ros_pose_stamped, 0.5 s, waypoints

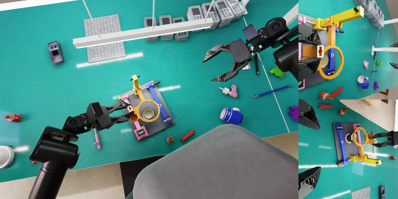R 413 -244 221, -8 73 -68, 99 10 0, 82. L 341 97 135, 21 -83 -52, -97 -24 0, 26. Camera 168 51 861, 27 -6 -96, -21 -98 0
right_pose: {position: {x: 0.4129, y: -0.2443, z: 0.2208}, orientation: {x: -0.613, y: -0.680, z: -0.269, w: 0.300}}
right_gripper: {position: 0.0820}
left_pose: {position: {x: 0.3412, y: 0.0974, z: 0.1353}, orientation: {x: 0.687, y: -0.536, z: 0.387, w: 0.302}}
left_gripper: {position: 0.0260}

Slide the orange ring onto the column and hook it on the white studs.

right_pose: {position: {x: 0.4129, y: -0.2444, z: 0.2208}, orientation: {x: -0.613, y: -0.680, z: -0.269, w: 0.299}}
right_gripper: {position: 0.0819}
left_pose: {position: {x: 0.3418, y: 0.0969, z: 0.1350}, orientation: {x: 0.689, y: -0.522, z: 0.390, w: 0.317}}
left_gripper: {position: 0.0000}
